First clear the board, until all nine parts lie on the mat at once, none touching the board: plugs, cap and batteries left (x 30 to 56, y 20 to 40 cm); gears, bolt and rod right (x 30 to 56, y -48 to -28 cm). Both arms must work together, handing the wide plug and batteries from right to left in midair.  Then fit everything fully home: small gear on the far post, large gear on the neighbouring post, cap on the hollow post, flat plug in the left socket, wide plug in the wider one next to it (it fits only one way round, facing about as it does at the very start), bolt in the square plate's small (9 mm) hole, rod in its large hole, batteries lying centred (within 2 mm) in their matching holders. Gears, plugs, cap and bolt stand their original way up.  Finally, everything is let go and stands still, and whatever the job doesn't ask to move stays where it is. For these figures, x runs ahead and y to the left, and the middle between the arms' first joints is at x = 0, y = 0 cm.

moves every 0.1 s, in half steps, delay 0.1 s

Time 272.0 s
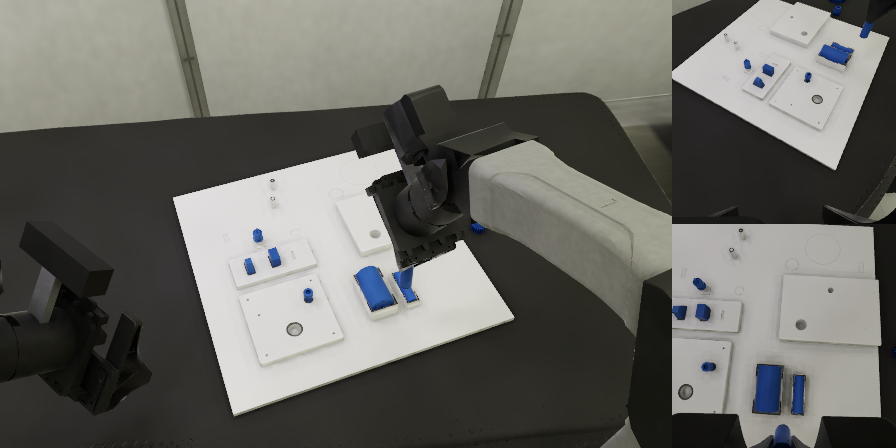C549 R515655366476586545590502544013 L443654335548565559578499438073

R348522462498452496490
R378548470500462498490
R399560483502468500490
R436554492502480500490
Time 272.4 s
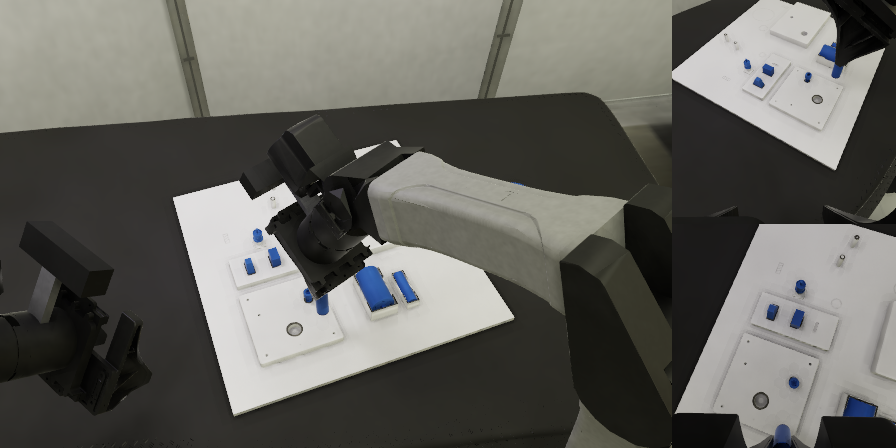C549 R491661360467587537576502565013 L443654335548565559578499438073

R463550489500484498490
R482530493502488498490
R495516492500492498490
R501512492500494498490
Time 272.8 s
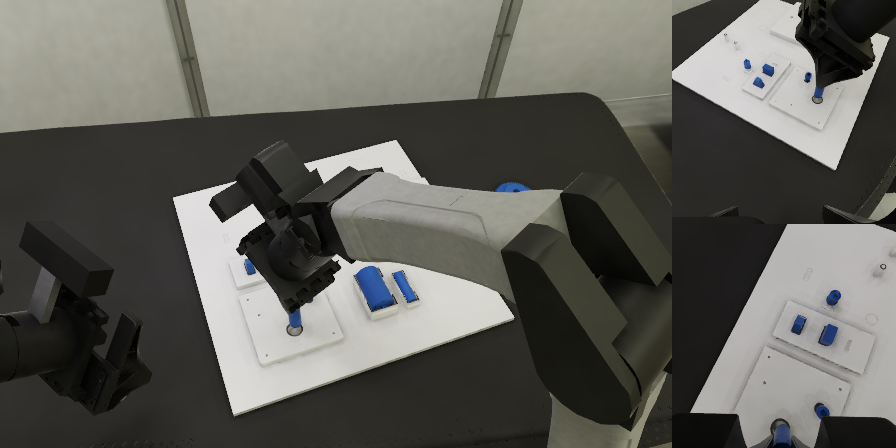C549 R484667359464586535572501569013 L443654335548565559578499438073

R501508492500494498490
R501510492500494498490
R503510492500494498490
R501508492500494498490
R500502496
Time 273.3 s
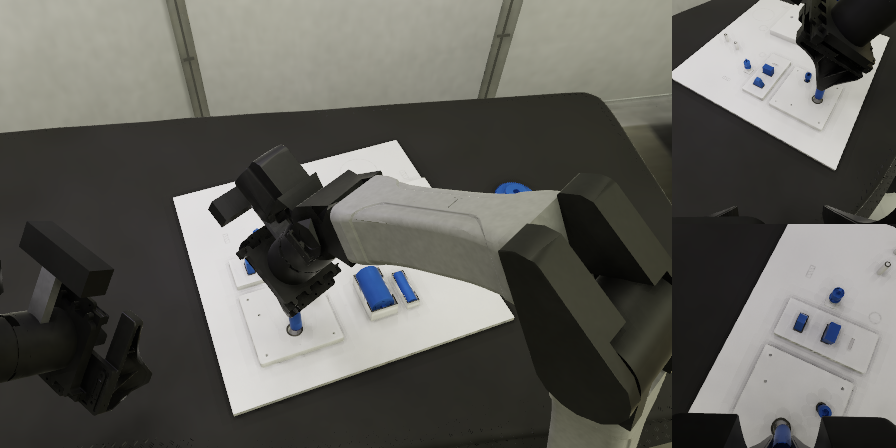C549 R484668359465587535571501570013 L443654335548565559578499438073

hold
hold
hold
R500502500
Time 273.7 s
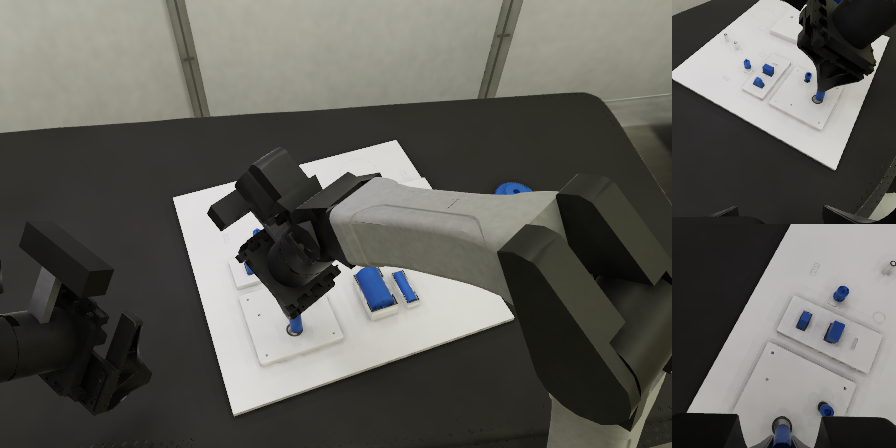C549 R484669358464587534570501572013 L443654335548565559578499438073

R498506500
R500510500498500498490
R500512498
R500512500
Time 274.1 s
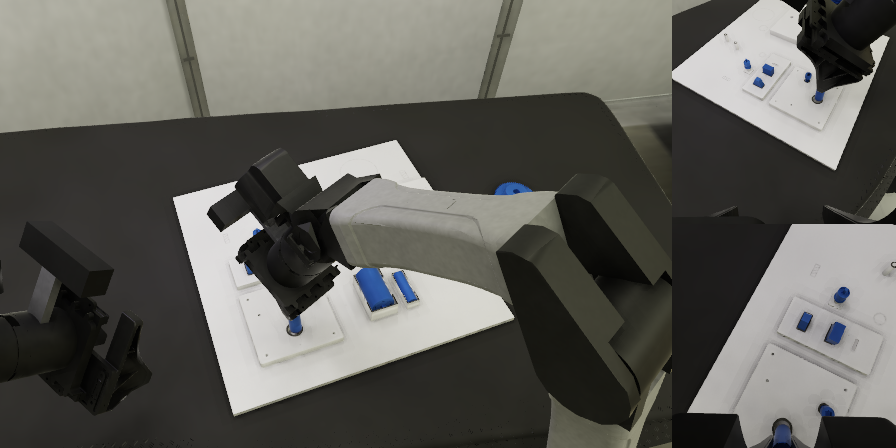C549 R484669359464587534570501572013 L443654335548565559578499438073

R500506500
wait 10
R498502502
R496502502
R496502504502502502490
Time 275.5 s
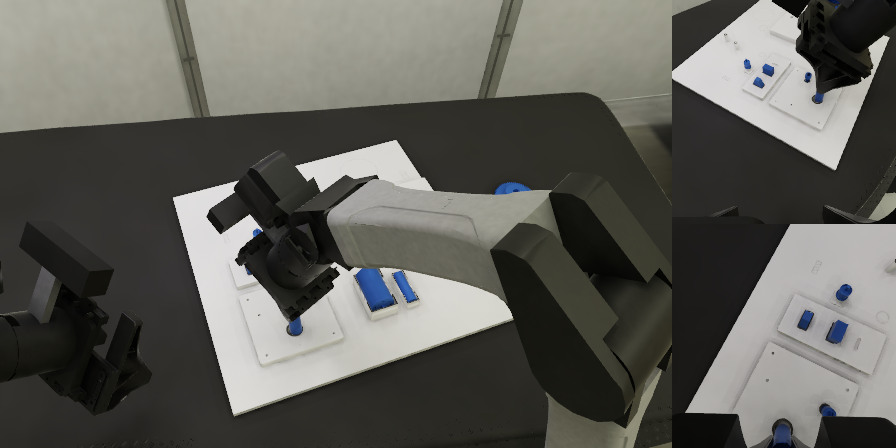C549 R484670359464587534569501572013 L443654335548565559578499438073

R498502504
R500500502
R500498500
R500496500
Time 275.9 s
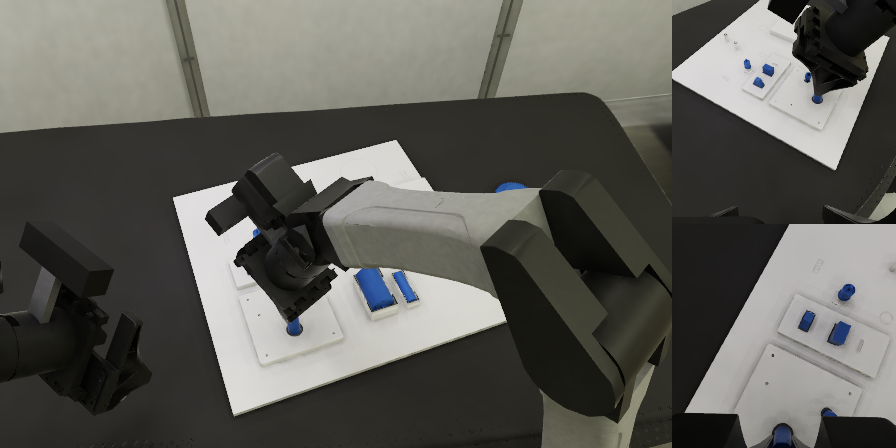C549 R483671359465587533569501572013 L443654335548565559578499438073

R500496500
R500494500
R500494500
R500492500
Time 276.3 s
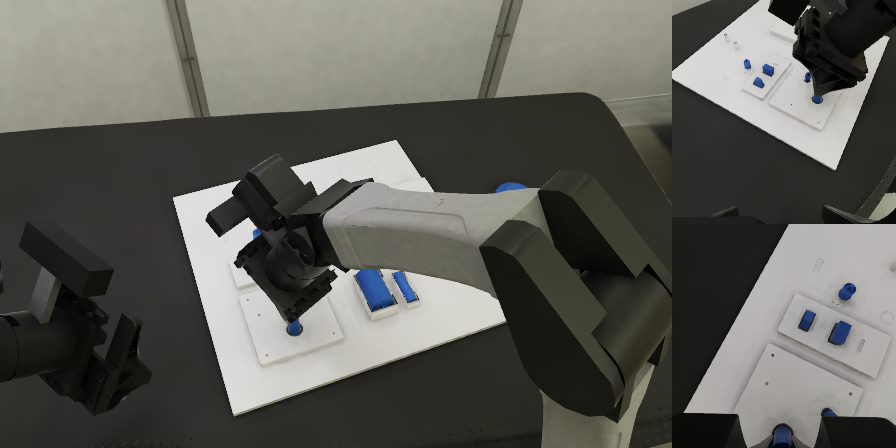C549 R483672359465587533569501572013 L443654335548565559578499438073

R500492500
R500492500
R500492500
R498492500
R498492500
R498492500
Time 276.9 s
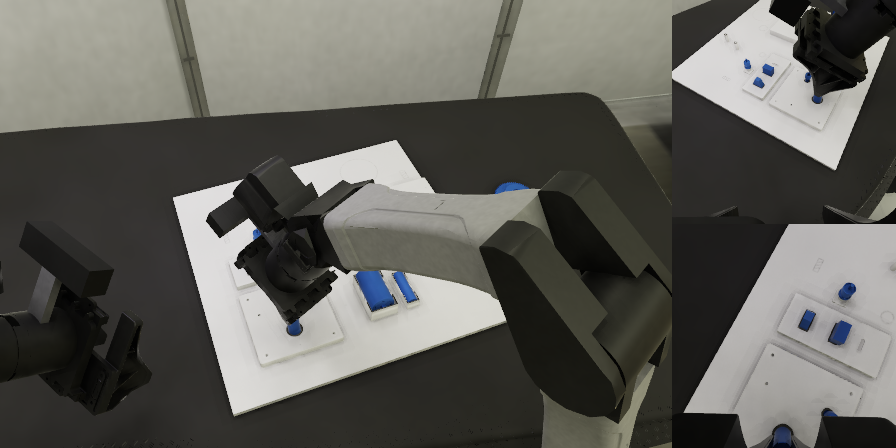C549 R483672359465587534570501572013 L443654335548565559578499438073

R500492500
R500492500
R500496500500500500490
R504500500
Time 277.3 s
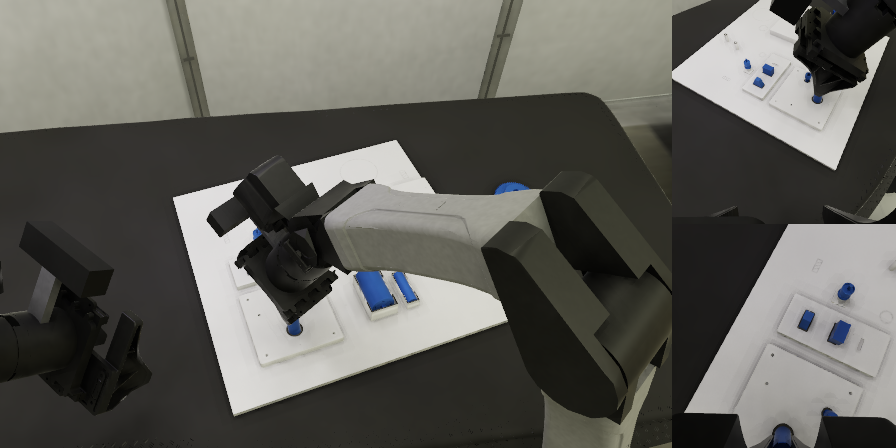C549 R483672359464587534570501572013 L443654335548565559578499438073

R504504500498498498490
R506508498
R506506500
R506506500
R506506500
R506506500
R506506500
R506506500
R506506500
R504506498
R502506498
R502506498
R502506498
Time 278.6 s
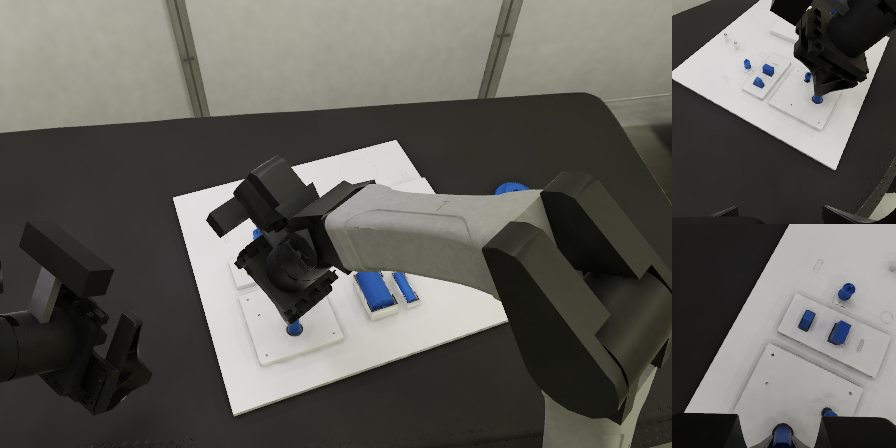C549 R483672359464587534569501572013 L443654335548565559578499438073

R502506498
R502506498
R502506498
R502506498
R502504498
R502504498
R502506498
R502508498
R502508498498502498514
R502506498498502498514
R502506498498502498513
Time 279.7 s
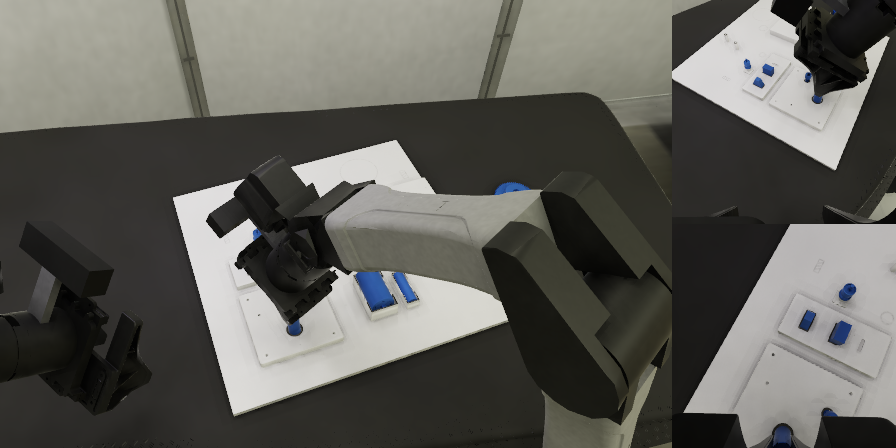C549 R484672359465587533569500572021 L443654335548565559578499438073

R498502502
R496500504
R496500504
R496498506
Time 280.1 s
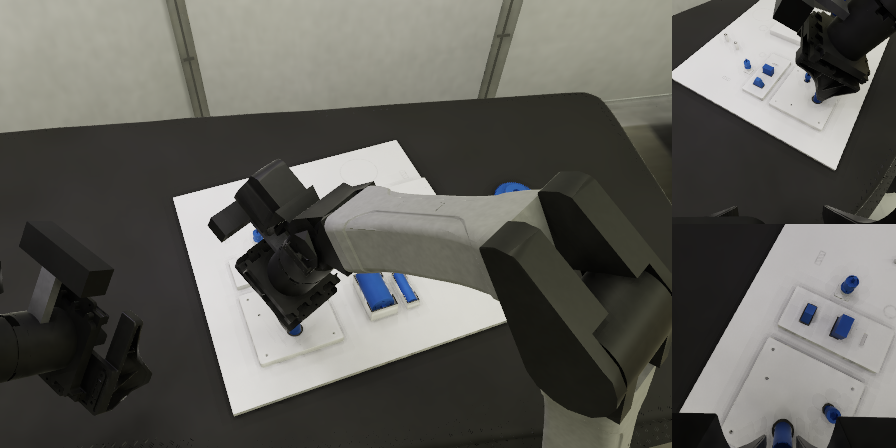C549 R484673358465588532569500572025 L443654335548565559578499438073

R496496506
R496494506
R496494506
R496494506
R494476506506500506500
R491458507507500509500
R491442507509500511500
R491426507511500511500
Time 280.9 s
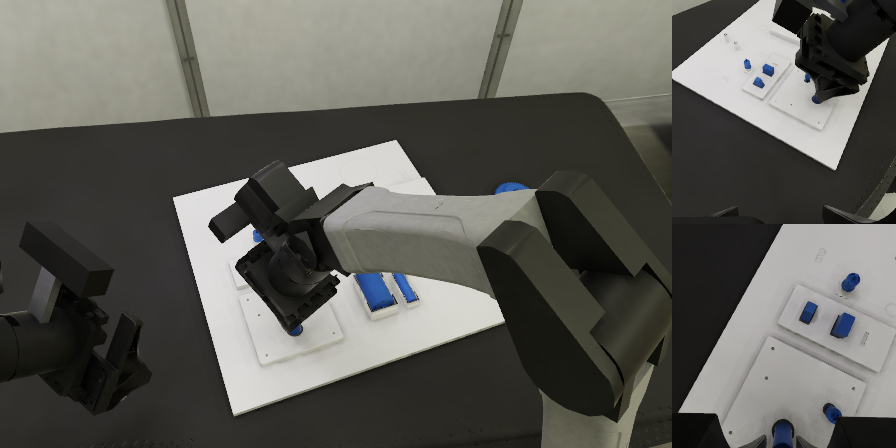C549 R484673358466588532569501572025 L443654335548565559578499438073

R501412512511502513500
R511406519513504513500
R557420546513518511500
R601438575512532505500
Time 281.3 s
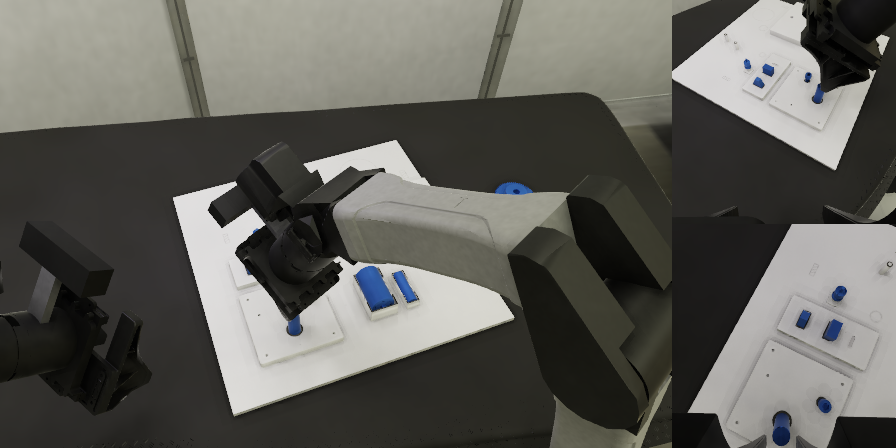C549 R485666359464587534570501571025 L443654335548565559578499438073

R636460591510542503508
R644474592510542503508
R644476592514540503507
R642476590518538503500
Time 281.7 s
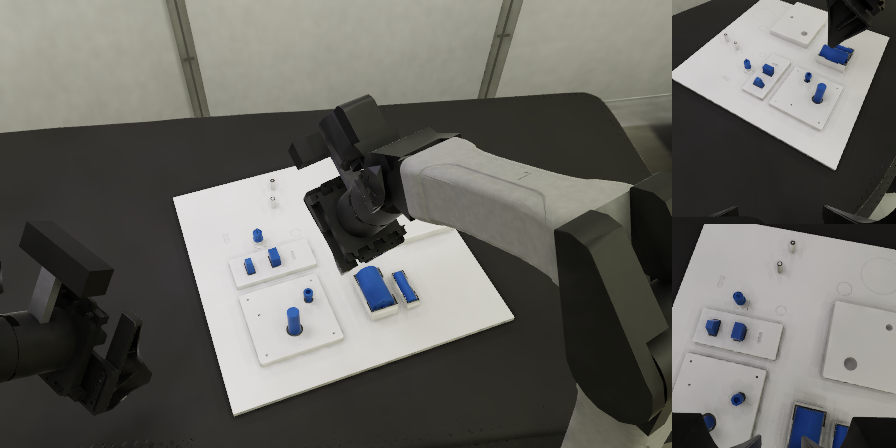C549 R506662374473585545586501551034 L443654335548565559578499438073

R644478586516538501506
R645480584516538501505
R644482586514538501507
R642484594514536501500
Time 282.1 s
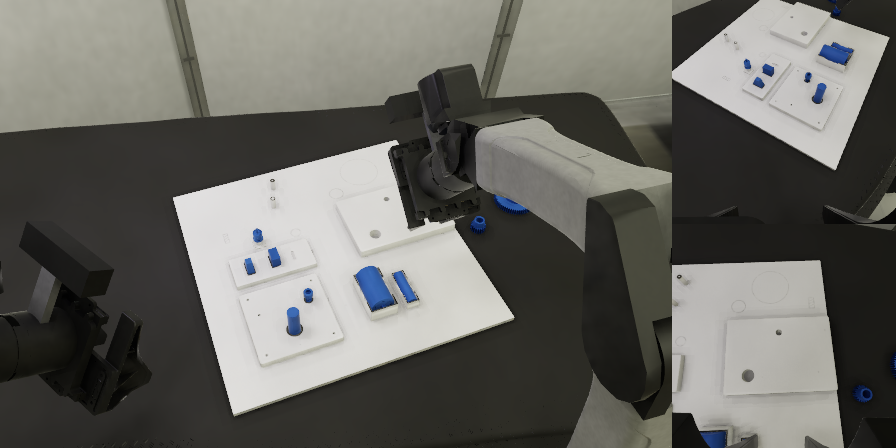C549 R530660390485581557596500527041 L443654335548565559578499438073

R638498592510536501507
R637508585508536501500
R615524572508532501500
R598534563508528501500
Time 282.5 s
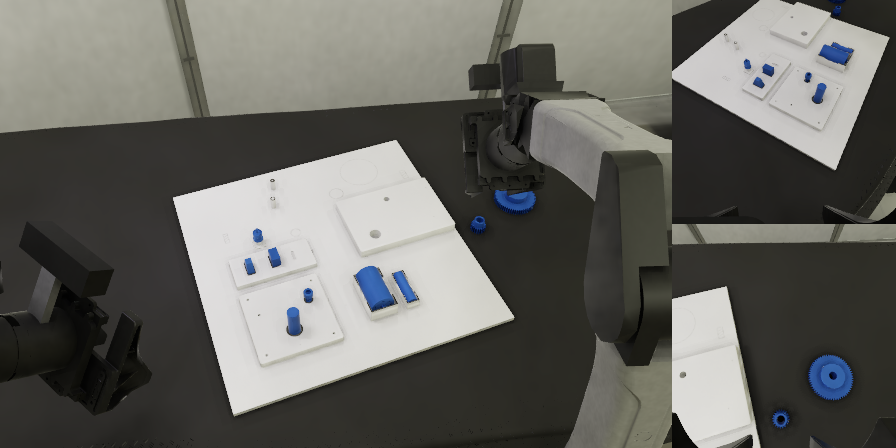C549 R554661404498578563600500504049 L443654335548565559578499438073

R567534543506520502500
R548530531504514502500
R529510520504508500500
R517498513504506500500
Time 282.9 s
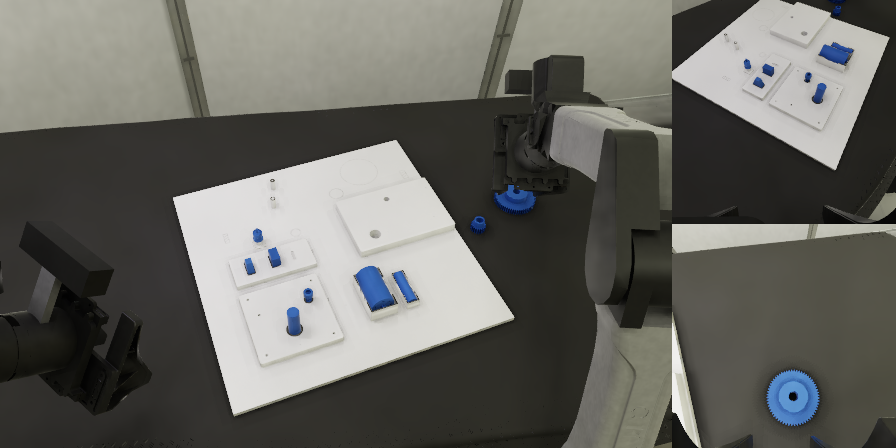C549 R564669411503577564600501494049 L443654335548565559578499438073

R511488511
R511486511
R511486511
R511486511
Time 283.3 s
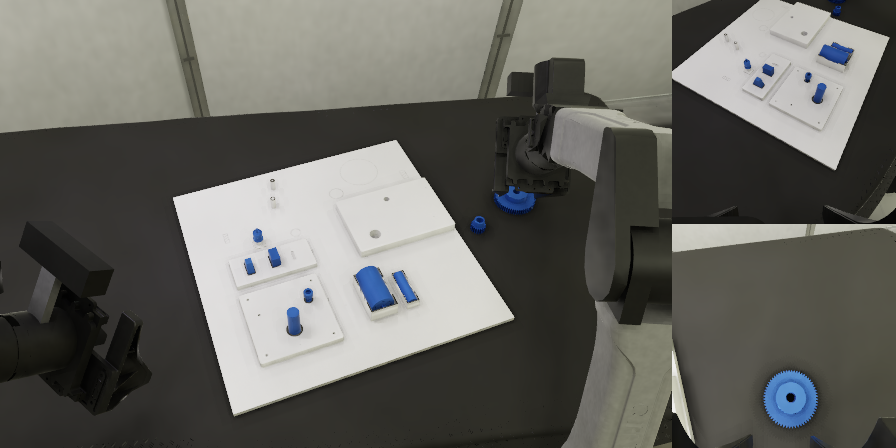C549 R564670411504577564600501493049 L443654335548565559578499438073

R509490509
R508496505
R504498500
hold
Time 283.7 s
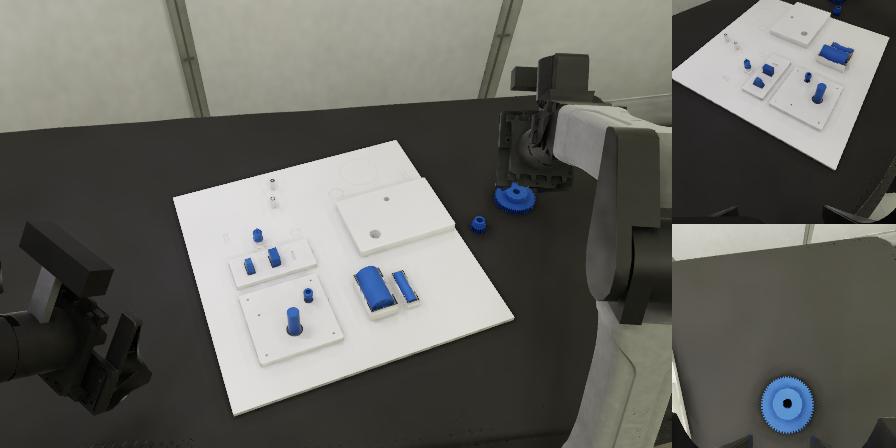C549 R565668412504576565600501492049 L443654335548565559578499438073

hold
R505514510
R508528523
R508538527
R505542520
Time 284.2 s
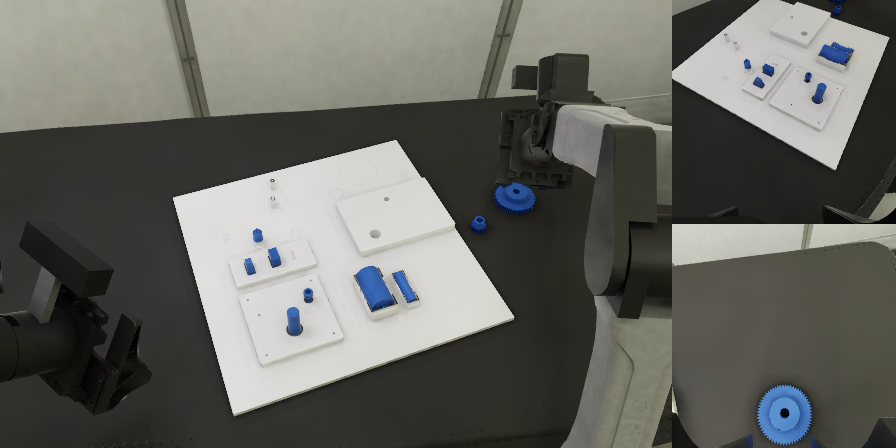C549 R566670415505575566600501491049 L443654335548565559578499438073

R503532516
R501522516
R501510512
R499510510
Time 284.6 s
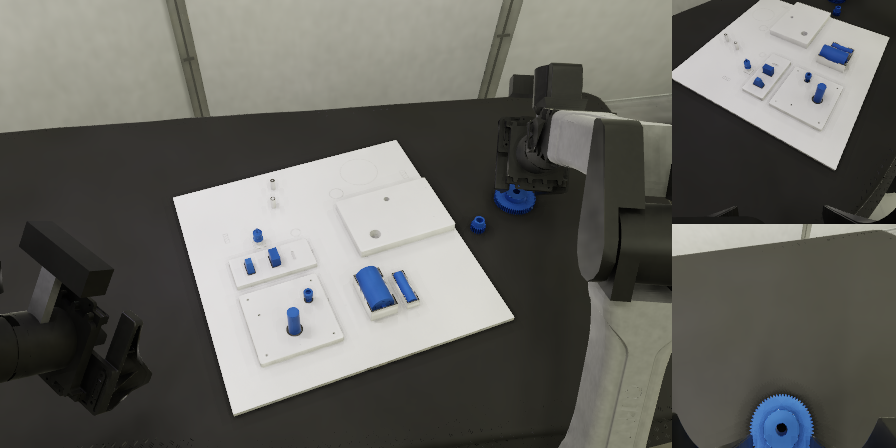C549 R567675418505576565600501491049 L443654335548565559578499438073

R499512510
R499516510
R499520510
R499520508
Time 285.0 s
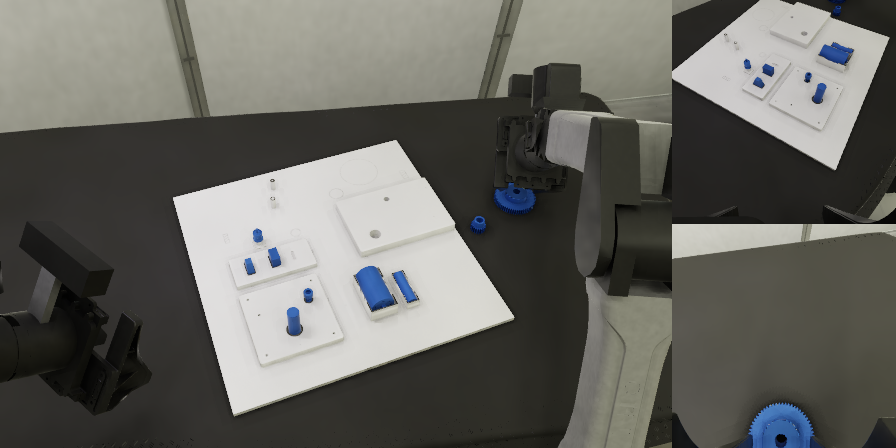C549 R567676420505575566600501491049 L443654335548565559578499438073

R500514506
R500508502
hold
hold
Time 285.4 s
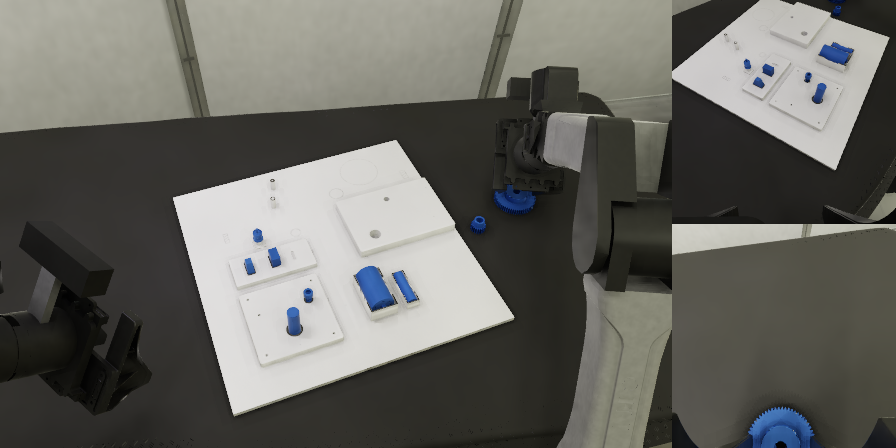C549 R567678421505575565600501491049 L443654335548565559578499438073

hold
R498504500
hold
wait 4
R498500500500500500466
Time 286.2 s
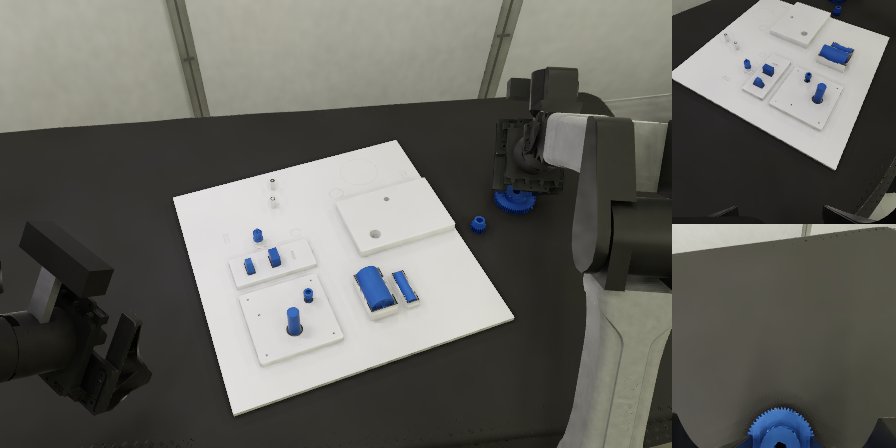C549 R567678421505576565600501491049 L443654335548565559578499438073

R498500500500500500466
R498500500500500500480
R498500500500500500486
R498500500500500500486
